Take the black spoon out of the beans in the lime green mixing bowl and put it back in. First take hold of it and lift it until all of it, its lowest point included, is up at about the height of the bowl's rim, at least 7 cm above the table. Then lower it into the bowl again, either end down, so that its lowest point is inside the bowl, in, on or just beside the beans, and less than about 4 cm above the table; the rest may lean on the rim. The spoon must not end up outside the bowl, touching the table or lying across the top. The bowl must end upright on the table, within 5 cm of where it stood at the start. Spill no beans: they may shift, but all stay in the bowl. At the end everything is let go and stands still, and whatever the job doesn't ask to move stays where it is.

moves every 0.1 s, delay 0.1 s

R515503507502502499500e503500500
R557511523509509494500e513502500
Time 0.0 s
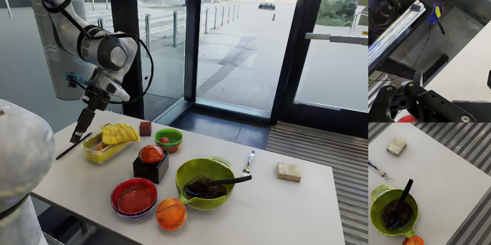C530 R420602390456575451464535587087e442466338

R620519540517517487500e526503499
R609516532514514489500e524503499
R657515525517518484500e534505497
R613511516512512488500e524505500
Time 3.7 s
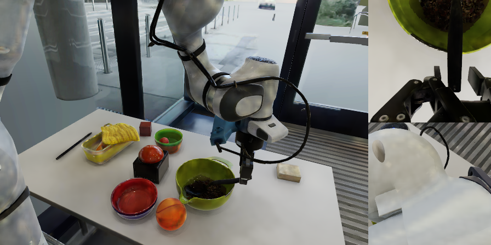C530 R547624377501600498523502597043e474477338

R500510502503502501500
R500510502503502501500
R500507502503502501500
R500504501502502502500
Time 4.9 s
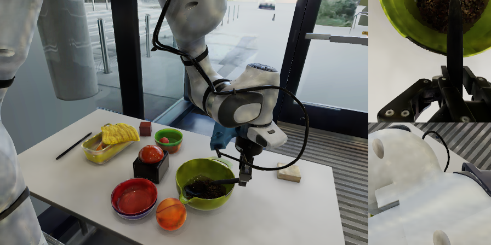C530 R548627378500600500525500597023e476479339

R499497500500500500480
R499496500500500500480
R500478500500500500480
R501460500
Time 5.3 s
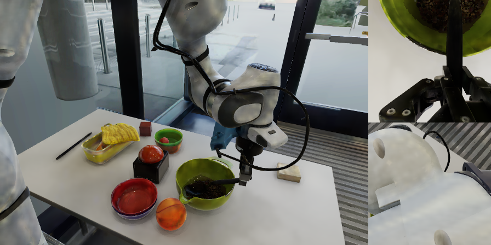C530 R548627378500600500525500597020e475479339

R500439499
R497423496
R494436492
R491456490
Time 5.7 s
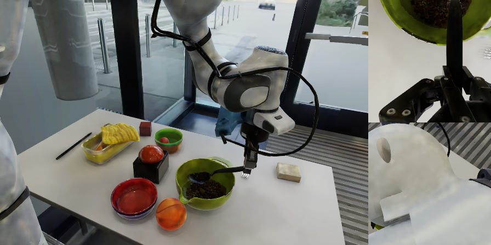C530 R550615380500600503525497597020e472475335

R489478489496500500490
R489494488495500500490
R489499488495500500490
R492497491496500500490
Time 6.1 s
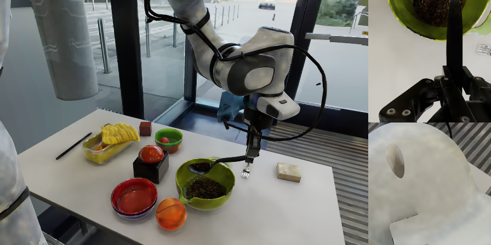C530 R550608380500600502525498597020e468471332

R495494494
R498492497
R499493498
R499495499
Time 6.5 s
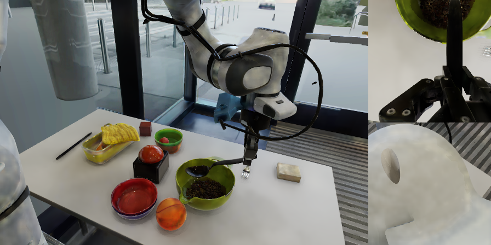C530 R548607378500600499525501597020e467470332

hold
hold
R501502501
R501502501
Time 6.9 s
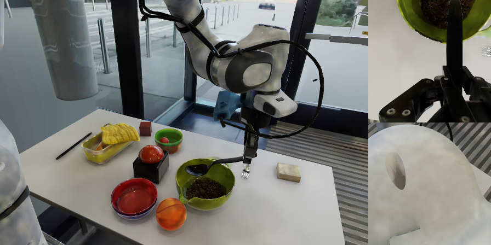C530 R548606377500600499525501597020e466469331

R502502501
R502502501
R502502501
R502502501
R502502501
R502502501
R501517501
R501530501
R501539502
R502535503
R502533504
R503528505
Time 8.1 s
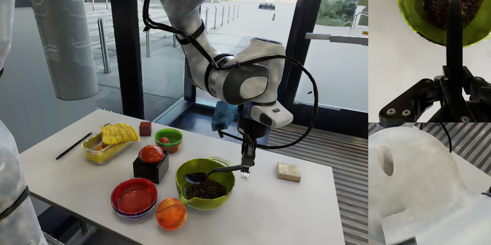C530 R547614376500600497524503597020e469472334

R504524506503501500490
R504521507504501500490
R505518507504501500490
R505517507504501500490
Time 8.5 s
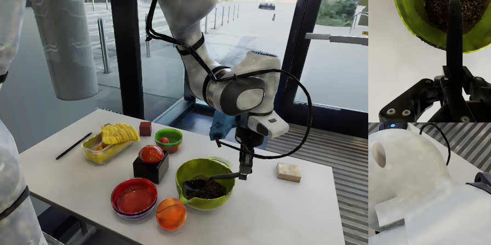C530 R546620376500600497524503597020e472475336

R505515507504500500490
R506515507504500500490
R506515507504500500490
R506514507503500500490
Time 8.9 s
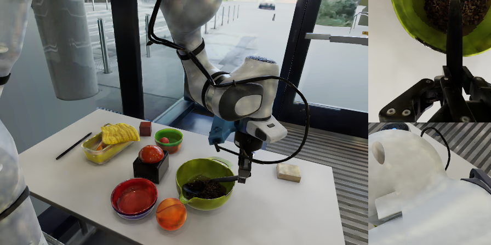C530 R546623376500600497525503597020e473476337

R506511507503500500490
R507508508503500500490
R507506508504500500490
R507506508504500500490
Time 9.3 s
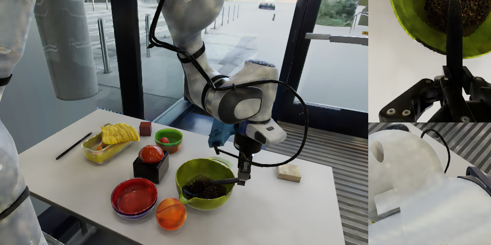C530 R546625376500600497525503597020e474477338

R506506507504500500490
R505506505
R504505503
R502503502
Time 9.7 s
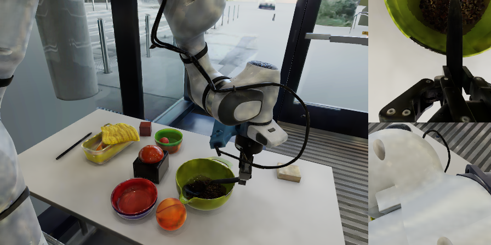C530 R547626377500600499525501597020e475478339

hold
hold
R499498500
R499498500
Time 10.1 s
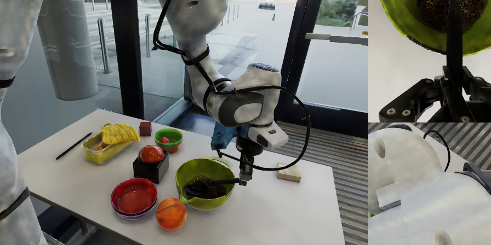C530 R548627378500600500525500597020e476479339

R499498500
R499498500
R499498500
R499498500
R499498500
R499498500
R499497500500500500540
R499497499500500500540
R499496499500500500540
R499495499500500500540
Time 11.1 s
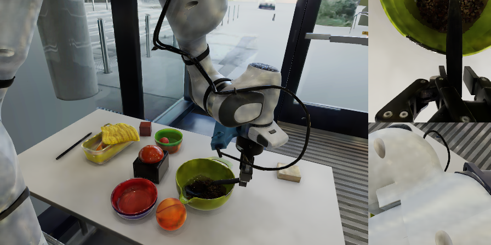C530 R548627378500600500525500597037e476479339

R499479499500500500540
R498464499500500500531
R497444498499500501518
R495429495498500501505
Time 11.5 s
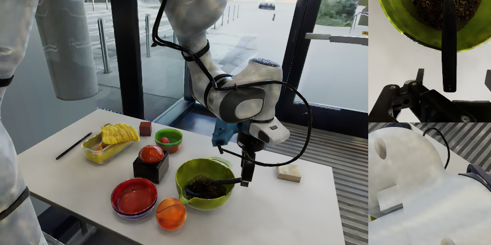C530 R549623379501600502525498597085e474477337

R495443492
R494463490497500500500
R493486489496501500500
R493501487495501500500
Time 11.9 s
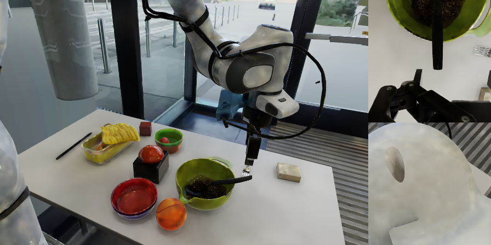C530 R549606381500600504524496597087e467470331

R493506487495501500500
R495505488495501500500
R497503492496501500500
R499500495
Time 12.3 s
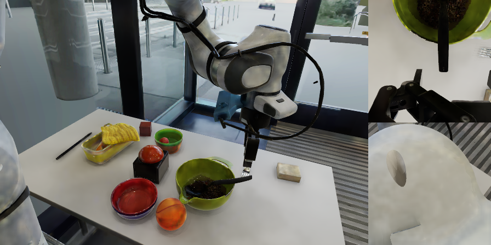C530 R548607379500600501525499597087e466469331

R500499498
hold
hold
hold
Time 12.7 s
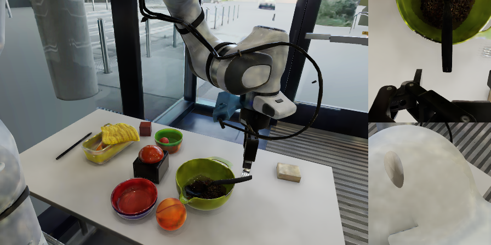C530 R547607378500600500525500597087e466469331

hold
R501498501
R501498501
R501498501
R501498501
R501498501
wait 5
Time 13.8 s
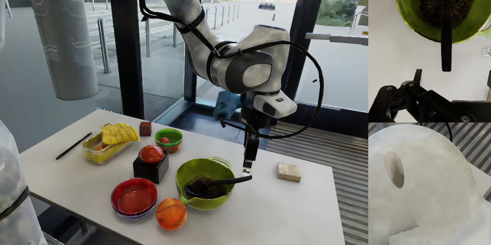C530 R548606378500600500525500597087e466469331

hold
hold
hold
hold
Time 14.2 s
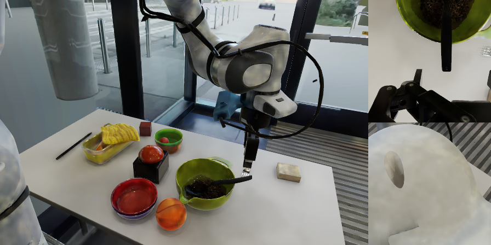C530 R548606378500600500525500597087e466469331

hold
hold
hold
hold
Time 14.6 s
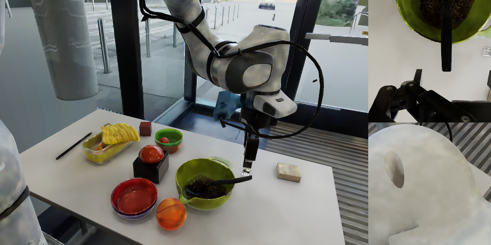C530 R548606378500600500525500597087e466469331

done
